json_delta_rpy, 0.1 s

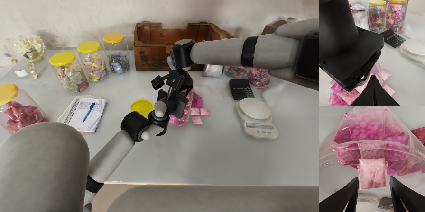R 554 -31 155, 5 -19 -98, 97 23 0, 42. L 492 -26 200, 76 -61 -23, -63 -78 -1, 0. Base. Camera 65 60 586, 69 0 -72, 1 -100 0

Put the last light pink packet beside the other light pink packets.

{"right": {"position": {"x": -0.6, "y": 1.7, "z": -4.6}, "rotation": {"roll": 0.2, "pitch": 0.1, "yaw": 0.2}}}
